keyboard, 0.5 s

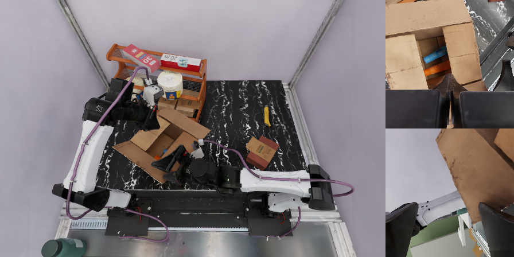R -125 698 249, -83 30 46, 27 95 -13, 89. L -146 643 404, 62 70 35, 66 -23 -72, 0. Camera 975, -2 86 51, 100 2 0

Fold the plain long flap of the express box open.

R> a9 f32 s14 e3
